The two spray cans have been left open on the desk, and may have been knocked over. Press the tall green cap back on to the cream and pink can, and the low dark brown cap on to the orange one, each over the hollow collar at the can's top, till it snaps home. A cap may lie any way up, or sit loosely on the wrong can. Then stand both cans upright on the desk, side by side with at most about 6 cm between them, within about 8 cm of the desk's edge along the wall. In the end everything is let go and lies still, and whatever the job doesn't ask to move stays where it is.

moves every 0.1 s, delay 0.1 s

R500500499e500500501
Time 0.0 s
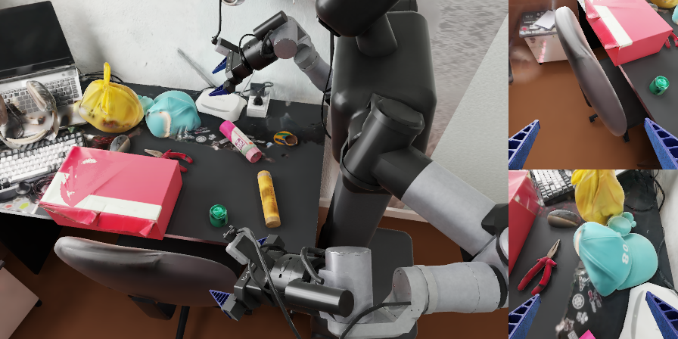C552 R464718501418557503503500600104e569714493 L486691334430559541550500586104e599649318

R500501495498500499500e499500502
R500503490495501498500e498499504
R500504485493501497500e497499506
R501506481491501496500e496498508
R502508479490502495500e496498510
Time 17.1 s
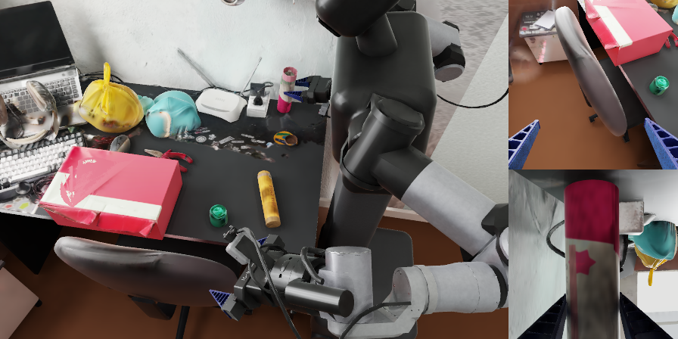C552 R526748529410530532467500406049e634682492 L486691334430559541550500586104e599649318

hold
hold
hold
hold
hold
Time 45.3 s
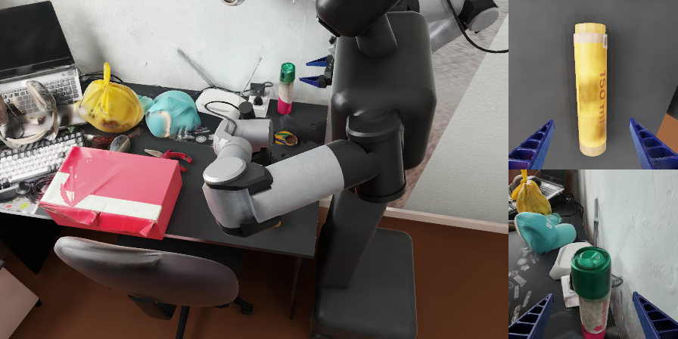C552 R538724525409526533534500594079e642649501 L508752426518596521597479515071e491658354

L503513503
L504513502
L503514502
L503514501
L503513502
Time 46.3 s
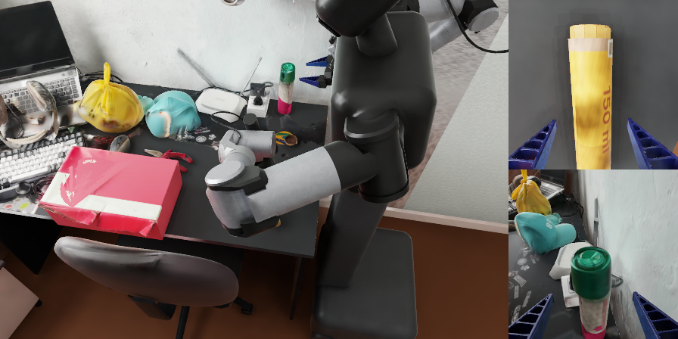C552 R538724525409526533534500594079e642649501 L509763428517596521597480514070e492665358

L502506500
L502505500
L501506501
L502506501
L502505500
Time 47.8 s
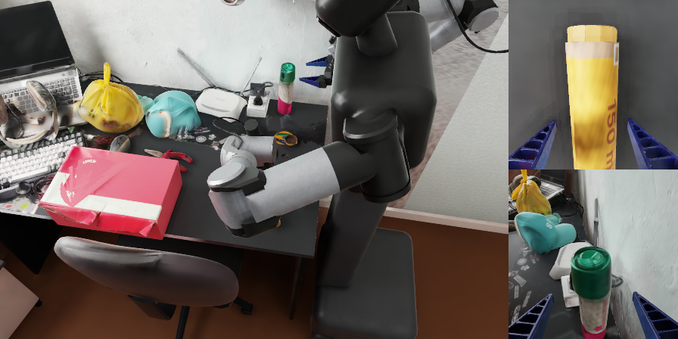C552 R538724525409526533534500594079e642649501 L510770429517596521597480515070e492669360

L501504500
L501503500
L501502500
hold
hold
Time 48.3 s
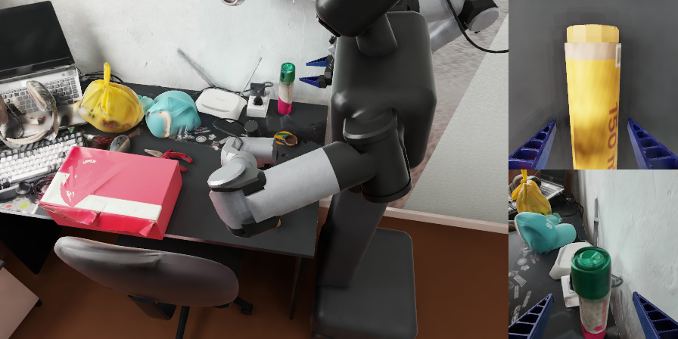C552 R538724525409526533534500594079e642649501 L510771429517596521597480515070e493670361

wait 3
L501500500501500500460
L501500500501500500460
L500500499500500499460
L500500500500500500460
L500500500500500500460
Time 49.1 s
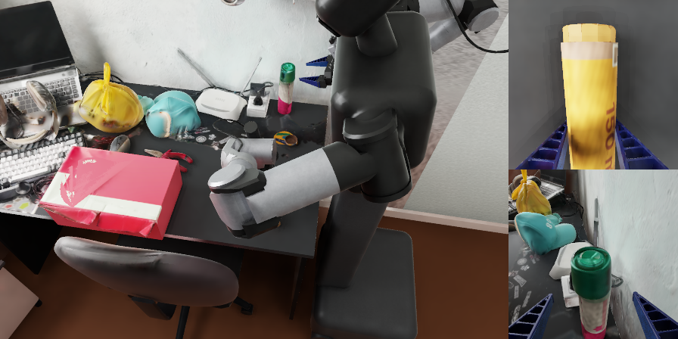C552 R538724525409526533534500594079e642649501 L511771430517596522597479515044e493670360

L500500500500500500460
L500494500
L500488500
L499489501
L499489502
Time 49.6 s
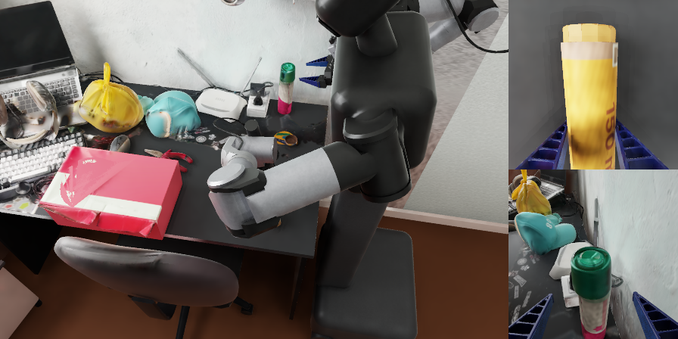C552 R538724525409526533534500594079e642649501 L511769429518596521597479515044e492669360

L499486501
L499488503
L499495502
L499498501
L499498501
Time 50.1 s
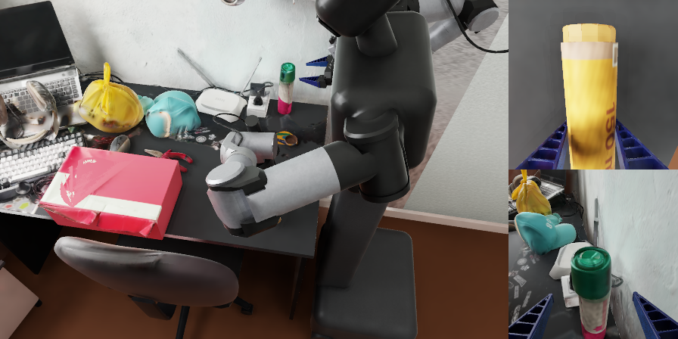C552 R538724525409526533534500594079e642649501 L511765429517596521597479515044e492666358

L499499502
L499499502
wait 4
L501494500503500501490
L502488501506500501490
L503486500506499501490
L504487500510499502490
L505486500514499503490
L506490498511498502490
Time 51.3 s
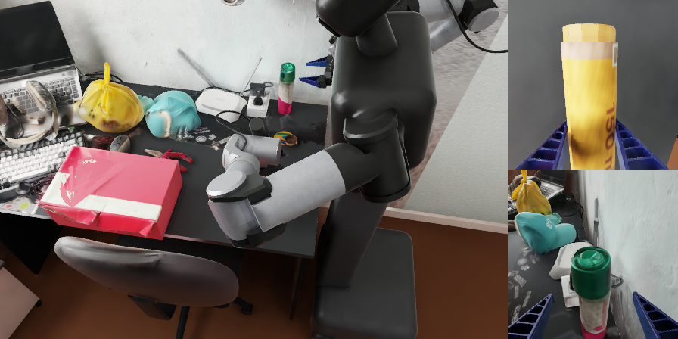C552 R538724525409526533534500594079e642649501 L511759430513593535597482513044e494664350

L508490500513498502490
L508488501517498503490
L508493498510499501490
L508493499511499501490
L506489502516498503490
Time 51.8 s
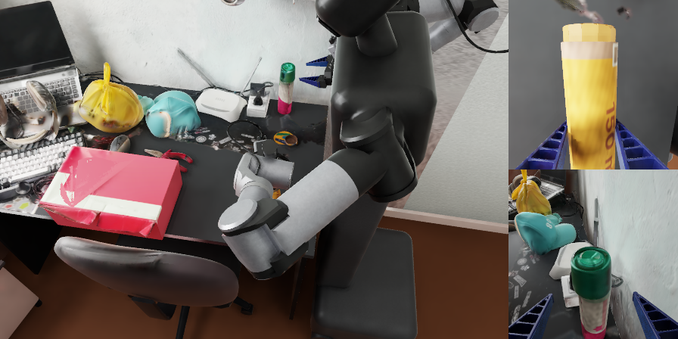C552 R538724525409526533534500594079e642649501 L513753431507583555598484511044e502664335

L510490498518497503490
L511489500519497503490
L511491499518497502490
L511491499518497503490
L509493498518497503490
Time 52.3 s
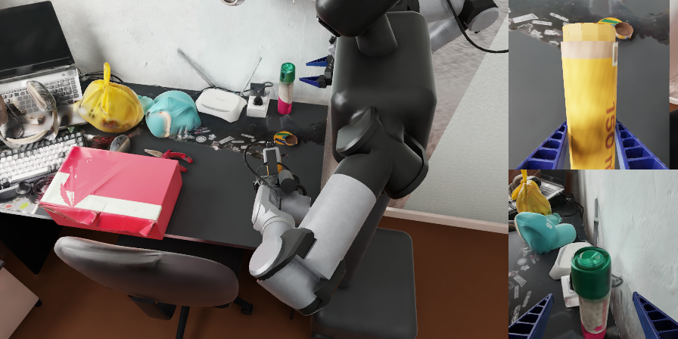C552 R538724525409526533534500594079e642649501 L517746432498557582599490509044e520670320

L510495498518497503490
L509496498517496504490
L509496499517496504490
L509496499518496504490
L509497499518496504490
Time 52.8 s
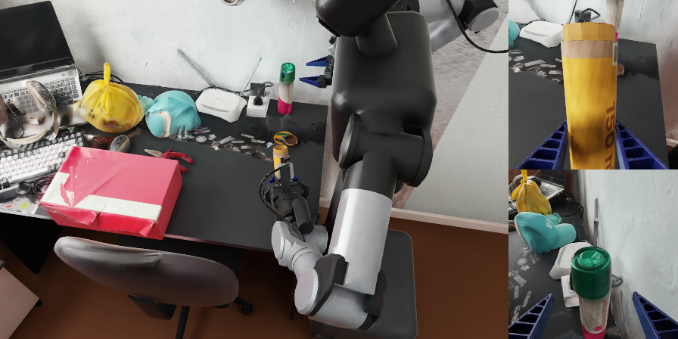C552 R538724525409526533534500594079e642649501 L521742433490526596599495512044e539680315

L509500499517496504490
L509500499517496504490
L510502499517497504490
L509504499517497504490
L507505499510498502490
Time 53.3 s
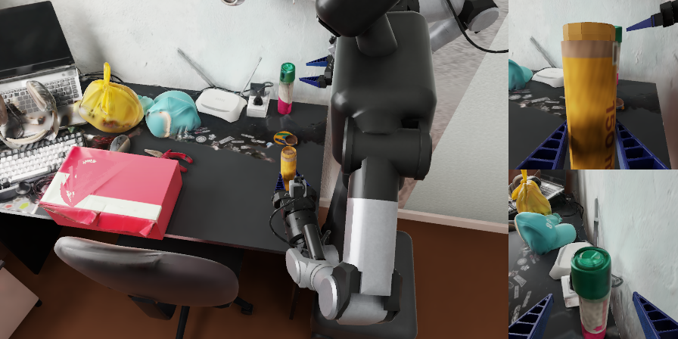C552 R538724525409526533534500594079e642649501 L524740433484495599599499516044e550691320

L506508499504499501490
L505506500504500501490
L505507501505500500490
L503506501504500501490
L503504501
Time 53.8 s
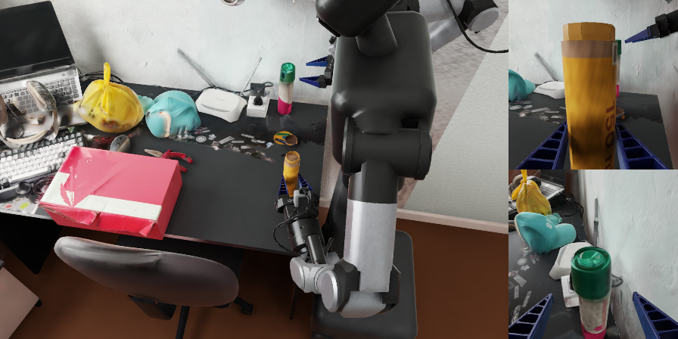C552 R538724525409526533534500594079e642649501 L526743433482484597598500518044e552698327

L503504500
L503504500
L502504500
L502503500
L502503501
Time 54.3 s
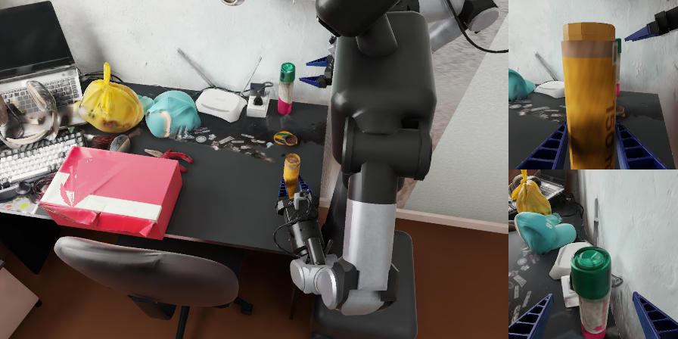C552 R538724525409526533534500594079e642649501 L526745433482483597598500518044e552700329

L503503501
L502503500
L502503500
L502503501
L503503501
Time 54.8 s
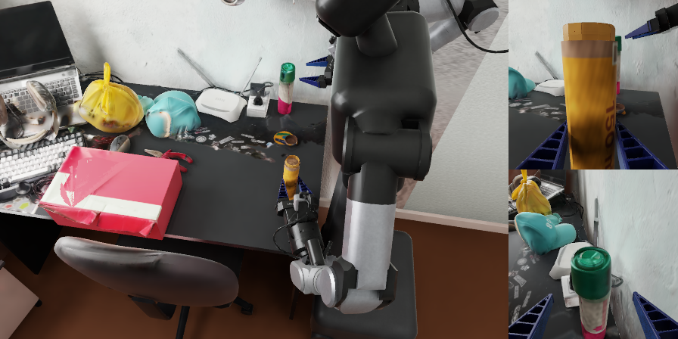C552 R538724525409526533534500594079e642649501 L526747433482483597598500518044e552701330

L503503500
L502504500
L502505500
L502505500
L503505499
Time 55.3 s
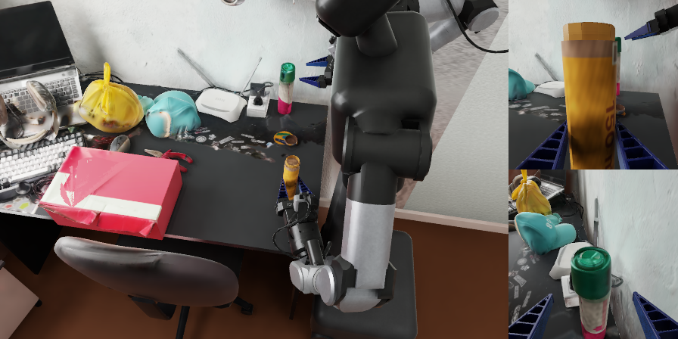C552 R538724525409526533534500594079e642649501 L526747433482482597598501518044e552702331

L503505499
L503505499
L503505499
L503505499
L503505499
L502505499
L502505499
L503505499
L503505499
L502505499
L502505499
L503505499499500499528
L503505499499500499528
L502503499500500499524
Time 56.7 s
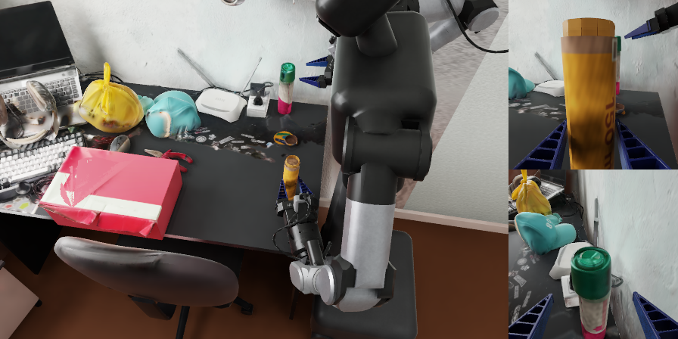C552 R538724525409526533534500594079e642649501 L527749433482483597598500518056e552702331

L500496501501500500506
L500497501
L500498500
hold
L500495496
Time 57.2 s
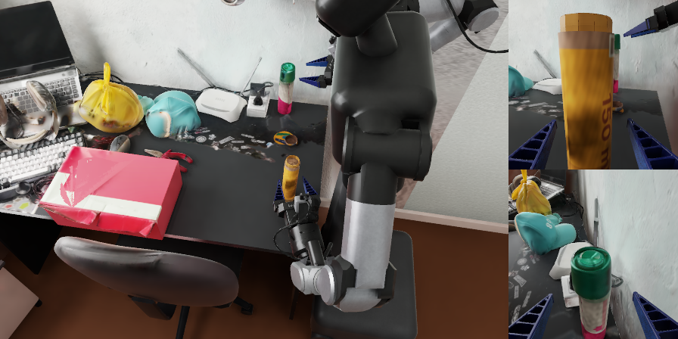C552 R538724525409526533534500594079e642649501 L527749433482483597598500518070e552702331

L501491492
L501490489
L501492491
L501491492
L501490491
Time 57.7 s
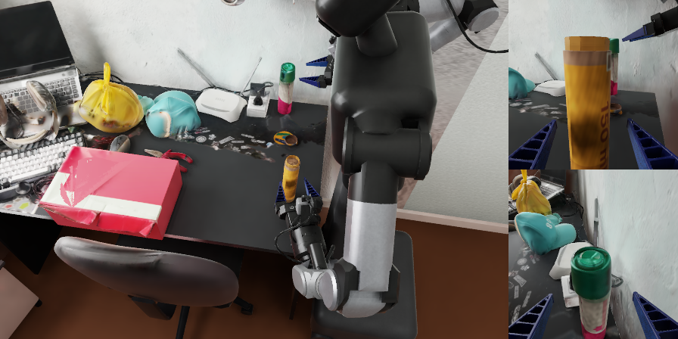C552 R538724525409526533534500594079e642649501 L528744429482483597598500518070e552698326

L501490490
L501489489
L501490490
L501490491
L501489491
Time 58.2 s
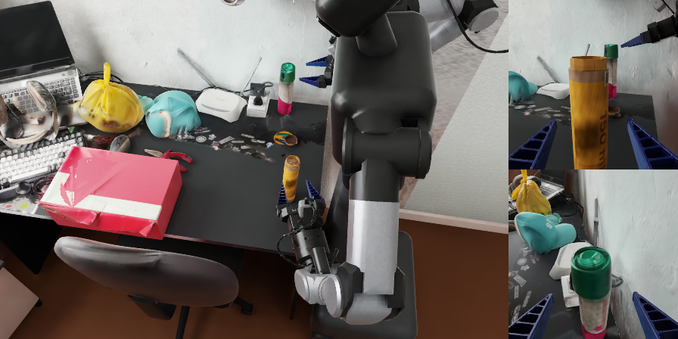C552 R538724525409526533534500594079e642649501 L529740424482483597598500518070e553694322

L501489490
L500493494
L500497498
hold
hold
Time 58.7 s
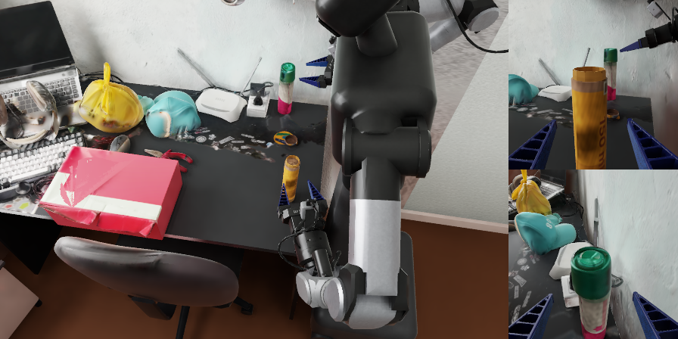C552 R538724525409526533534500594079e642649501 L529737421482483597598500518070e556690319

hold
L494499492501497500500e505499499
L483498472502489499500e519496496
L473499446502479498500e535490493
L473498423501473498500e544483491
L480496412499473500500e545478492
L490494419497478502500e538477494
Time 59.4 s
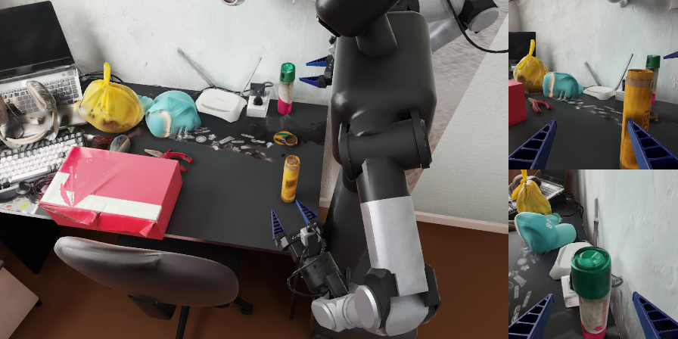C552 R538724525409526533534500594079e642649501 L518734392450480584586498551070e567685317

L497495445497486501500e524483496
L500498477498494500500e511491498
L500499495
hold
hold
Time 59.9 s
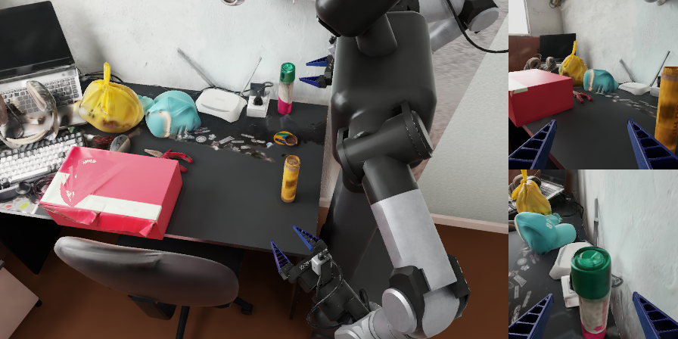C552 R538724525409526533534500594079e642649501 L518733378440482578579501561070e576680315

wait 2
R500501500e500501500
R500503499501499501500e500504499
R500505497502497502500e500508499
R501507496503496502500e500510498
R501510493504495502500e500513497
R500514490504493502500e499516497
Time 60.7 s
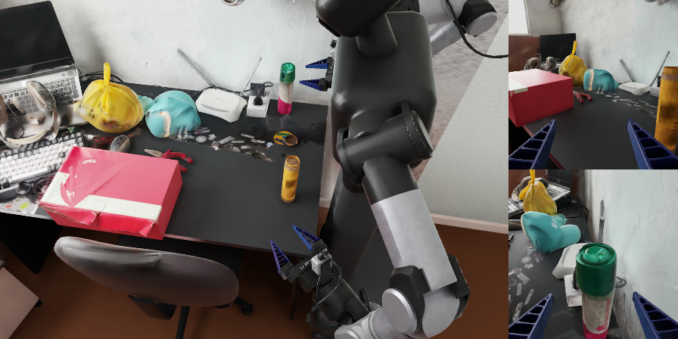C552 R539727523407522528528497596079e641653500 L518733378440482578579501561070e576680315

R501518486503492502500e498519497
R501521482502491502500e498520496
R502524476501489501500e497520496
R503526473501488500500e496520496
R504529471500488499500e496520496
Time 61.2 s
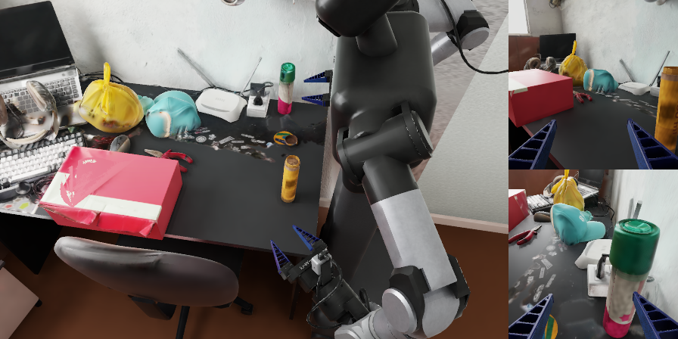C552 R539738511402519510509494599079e640663498 L518733378440482578579501561070e576680315

R505530469499488498500e495520496
R506529468498488498500e495519496
R507528469497489498500e494518497
R507526472497490497500e495515497
R507522476498492497500e496512498
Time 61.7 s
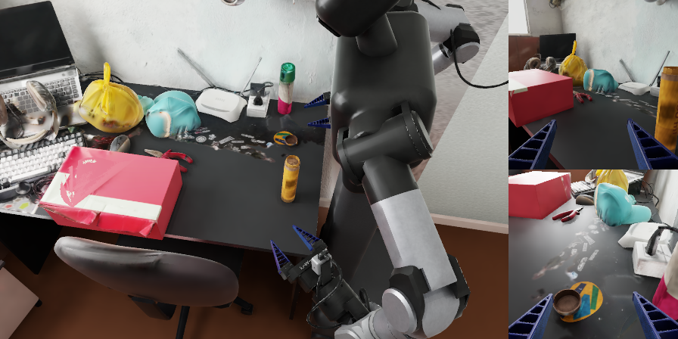C552 R543752495403523489488498599079e638671496 L518733378440482578579501561070e576680315

R505516482498494498500e497509498
R503509488498496499500e498506499
R501503496e499502500
hold
hold
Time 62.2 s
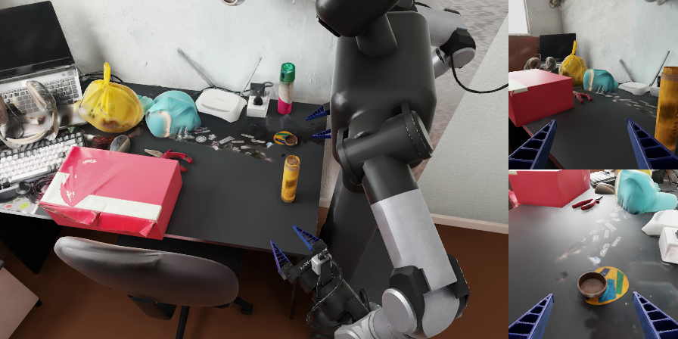C552 R544757490405524483482500598079e636676496 L518733378440482578579501561070e576680315

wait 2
R489509498
R478517497
R474520496
R478519496
R483516497
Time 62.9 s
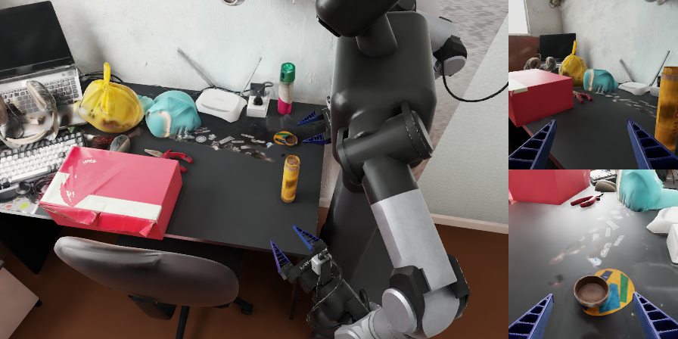C552 R536763489404524483482500598079e633682496 L518733378440482578579501561070e576680315

R486513498
R491509499
R493507498
R494507498
R494507499
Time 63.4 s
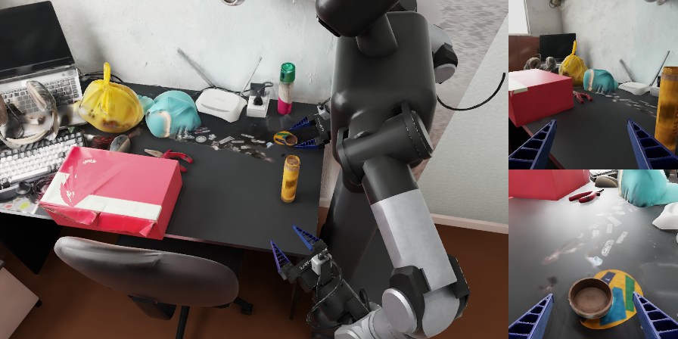C552 R531768488404524483482500598079e629688495 L518733378440482578579501561070e576680315

R495506499
R496505499
R496505499
R496505499
R496505499
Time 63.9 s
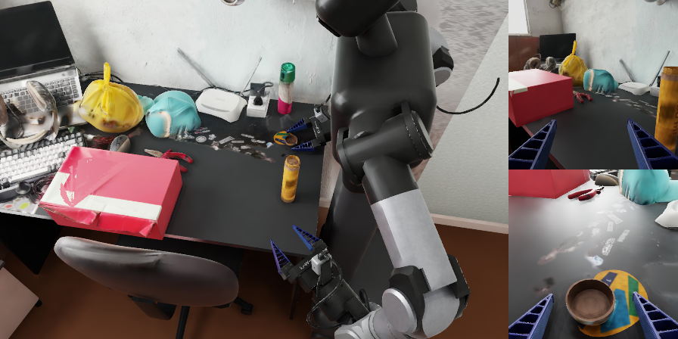C552 R528770487404524483482500598079e627690495 L518733378440482578579501561070e576680315

R498503499
hold
hold
hold
R500501500501500499460
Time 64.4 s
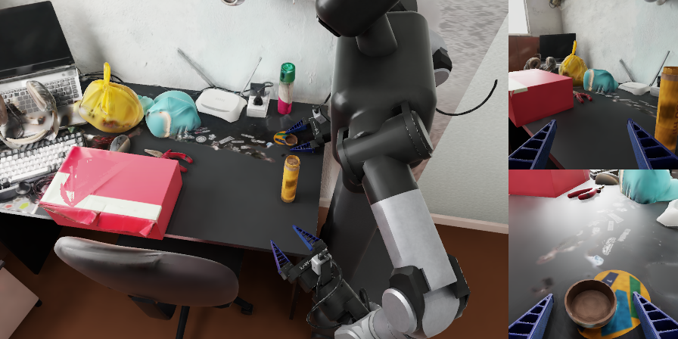C552 R527771487404524482482500598079e626691495 L518733378440482578579501561070e576680315

R500501500500500500460
R500500500500500500460
R500500501500500500460
R500500501500500500460
R500500500500500500460
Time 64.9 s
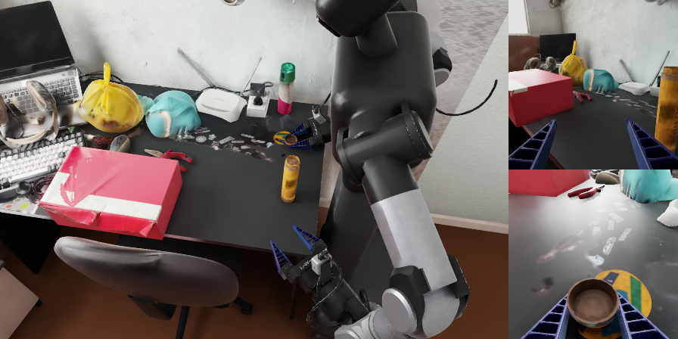C552 R527771487405524482482500598044e626691495 L518733378440482578579501561070e576680315

R500500500500500500460
R500494500
R500488500
R500485501
R500484501
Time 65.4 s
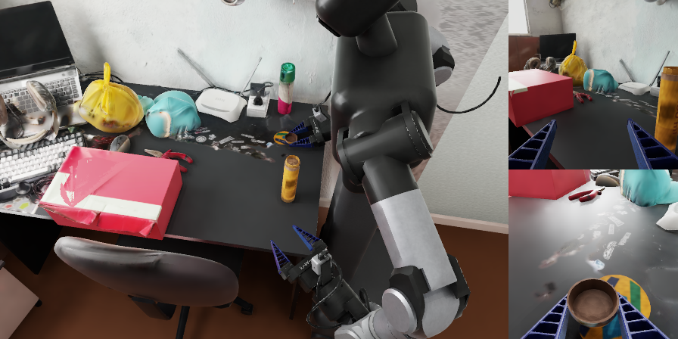C552 R527767487405524482482500598044e628689495 L518733378440482578579501561070e576680315

R500490501
R500497501
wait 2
R500500501e500499500
R500499500499500500490e500500500
R499498498497500500490e500500501
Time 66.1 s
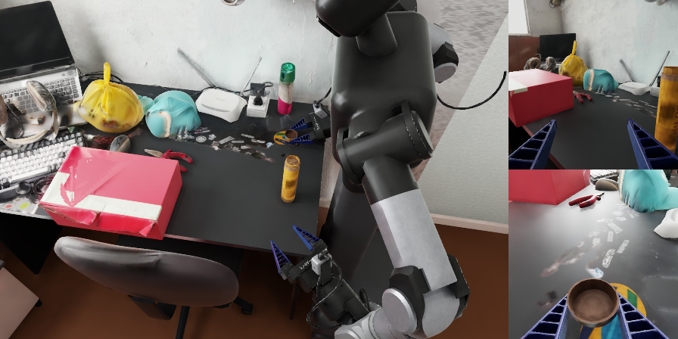C552 R527765487405524482482501598044e629687496 L518733378440482578579501561070e576680315

R498497497495501500490e499500501
R497496495493501501490e499501501
R497496493491500501490e498502501
R497495493489500501490e498502502
R496494492488501500490e499501502
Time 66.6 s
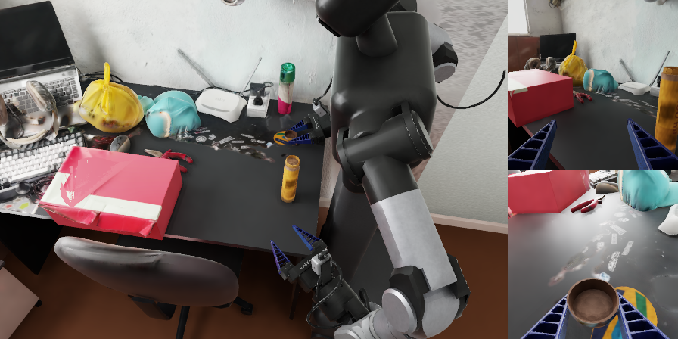C552 R526763485404521481484513598044e629688496 L518733378440482578579501561070e576680315

R496493491487500500490e498501502
R495492490486500501490e498502502
R495491490485500501490e497503502
R495492489483500500490e497502502
R495491488482500500490e497502503
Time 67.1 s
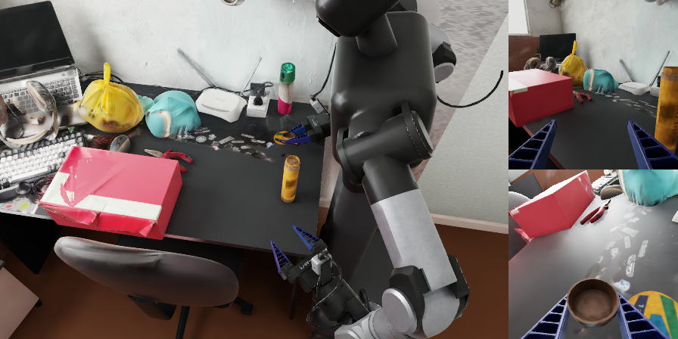C552 R524760481404516477485539591044e628688497 L518733378440482578579501561070e576680315

R496490487481499500490e497502503
R496489486480499499490e497502503
R496489487479499498490e497502503
R496487486478498499490e497503503
R497487485478498499490e496503503
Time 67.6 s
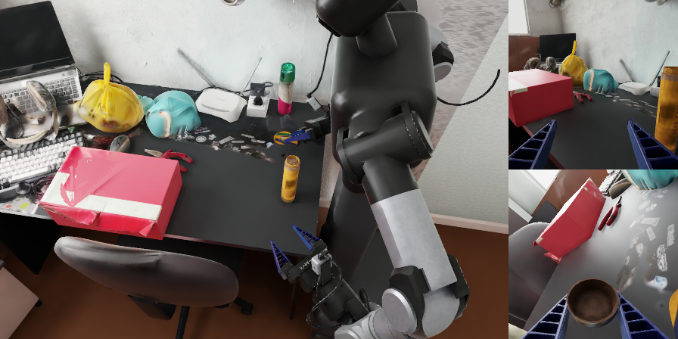C552 R522755475404509472486570570044e626690499 L518733378440482578579501561070e576680315

R497488485478497497490e496503504
R498488484477496497490e496503504
R498486484476496497490e496503503
R499487484476496496490e496503503
R499486485476495496490e496503504
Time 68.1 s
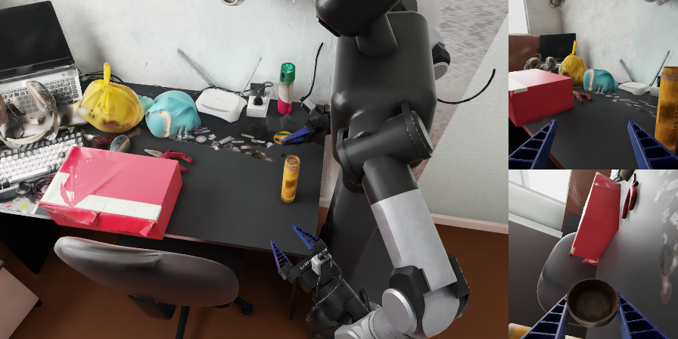C552 R521748466407501464490595529044e624691500 L518733378440482578579501561070e576680315

R500485484476494495490e496503504
R501486484476494494490e496502504
R502485484476494494490e496503503
R502485485476493494490e495503503
R503486485477492494490e495503504
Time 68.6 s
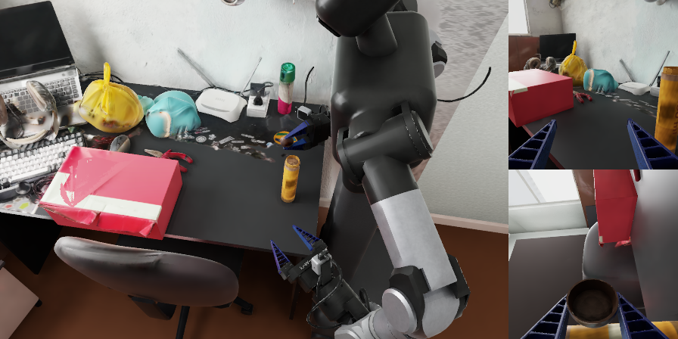C552 R522740459411494456502599483044e622692502 L518733378440482578579501561070e576680315

R503487486477492493490e495503504
R504487486477491492490e496503503
R505486486478491492490e496502503
R505487487479491492490e496502504
R505486487479490492490e496503504
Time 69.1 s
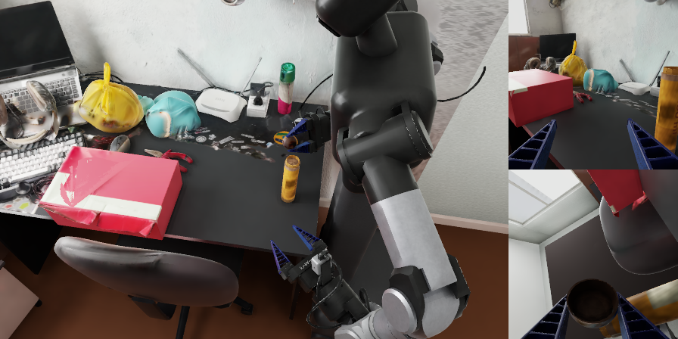C552 R524735453416487447519584449044e620694504 L518733378440482578579501561070e576680315

R506487488480490492490e496502503
R506488489481490491490e496502503
R507489490482490491490e496502503
R507488490483490492490e496502503
R507489490484490492490e496502503
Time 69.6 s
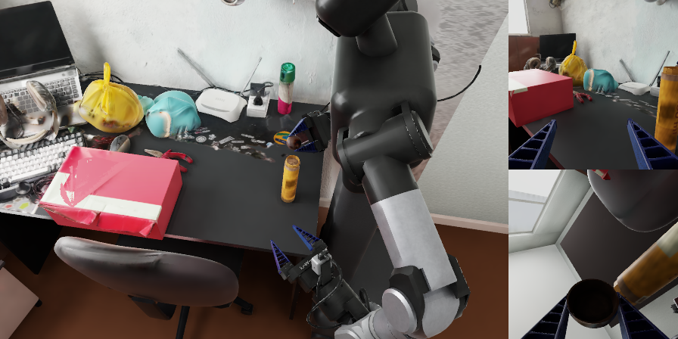C552 R527728447424480438545553428045e618695505 L518733378440482578579501561070e576680315

R506490491485490491490e496502503
R506491492485490491490e496502503
R506490493486491493490e496502502
R507492493488491493490e497502502
R507493493489491493490e498501502
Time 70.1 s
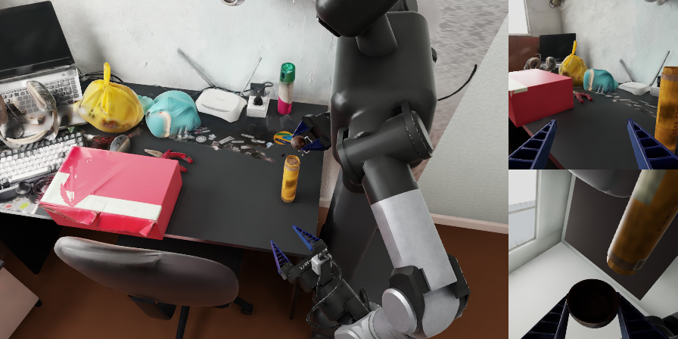C552 R530723444431475432564524427045e617696507 L518733378440482578579501561070e576680315

R506493494490492494490e497501502
R505494495491493494490e498501502
R505495496492494495490e498500502
R504495496494494496490e498500502
R503496497495495496490e499500501
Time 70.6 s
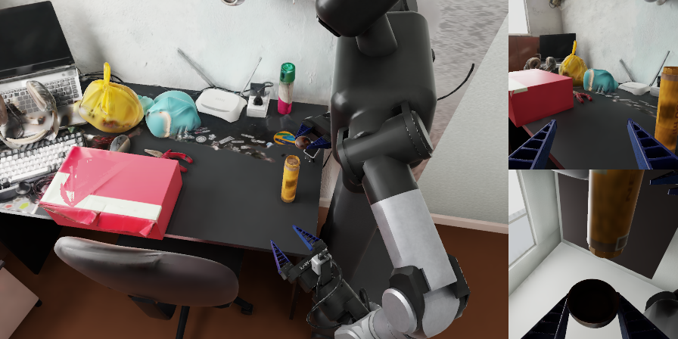C552 R532721442437471428573507432045e615696507 L518733378440482578579501561070e576680315

R503496498496496497490e499500501
R503497499497497498490e499500501
R502498499e499500500
R501498499e499501500
R500498499
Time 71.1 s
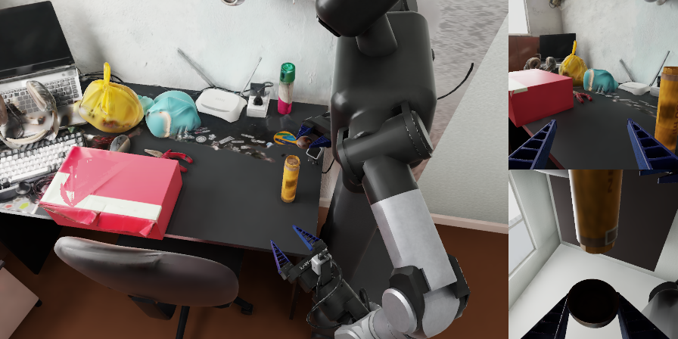C552 R533720441439470427577500436045e615697508 L518733378440482578579501561070e576680315

hold
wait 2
R492500488
R484500478
R488498484
R490499486498500501490
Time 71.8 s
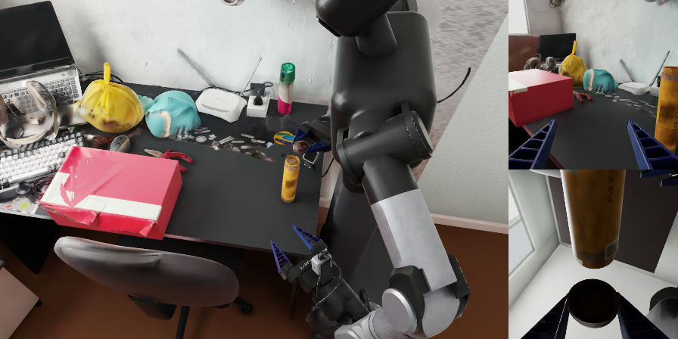C552 R530719435439470427577500436045e613699505 L518733378440482578579501561070e576680315

R488502484
R488501483
R491505488
R494507491
R496506495
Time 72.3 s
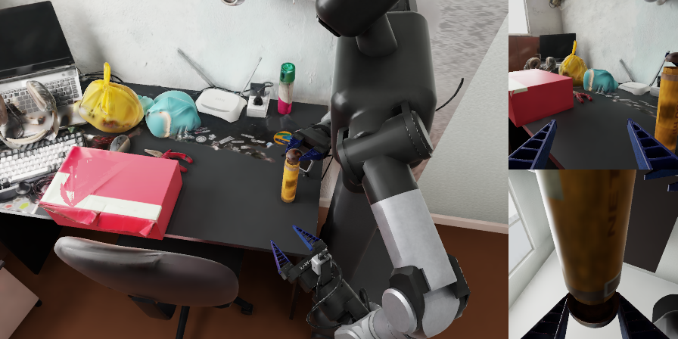C552 R525721429439469427577500436045e610703502 L518733378440482578579501561070e576680315

R499506498
R500507500
R500507500
R499506500
R499505500
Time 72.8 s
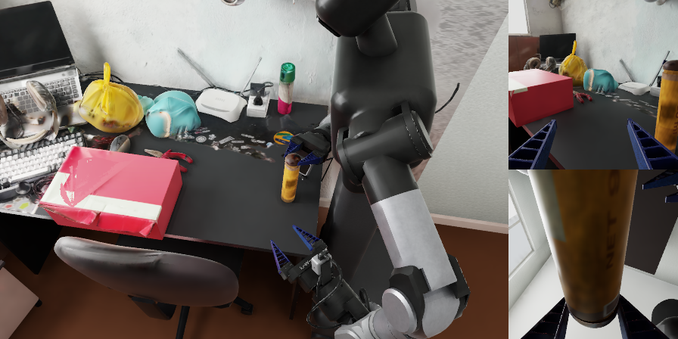C552 R525724428440468427577500436045e608705500 L518733378440482578579501561070e576680315

R499507500
R500508500
R500507500
R500506500
R500506500
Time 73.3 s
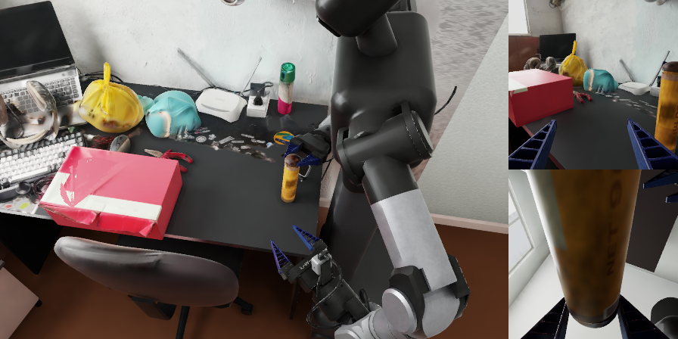C552 R525725428440467427577500436045e606706499 L518733378440482578579501561070e576680315

R500506500
R500506500
R500506500
R500506500
R500506500
R500505500
R500505500
R500505500
R500505500
R500505500
R500509500
R500513500
R500514500
R500514500
R500514500
R500515500502500498490
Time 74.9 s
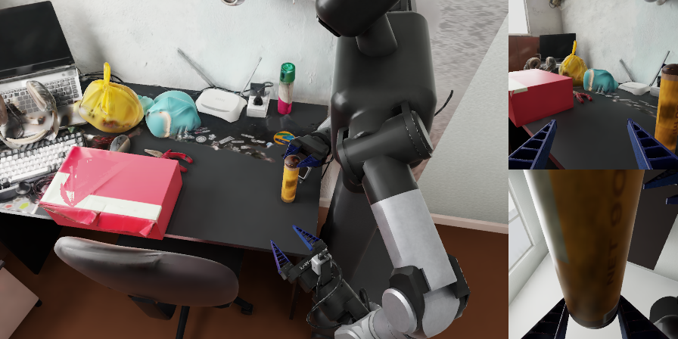C552 R524726428441465428577500436044e605706498 L518733378440482578579501561070e576680315

R501505501503500497490
R501495501503501497490
R501486501502501498490
R500478500e511490512
R500483500e505494509
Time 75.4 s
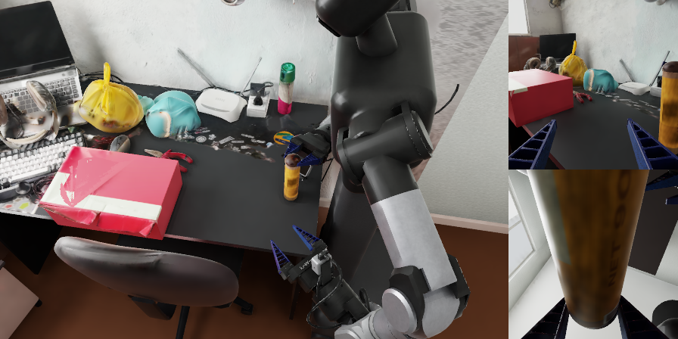C552 R524722429439469427577500436044e608705500 L518733378440482578579501561070e576680315

R501492499
R500497500
R500497500
R500497500
R500497500
R501498500
hold
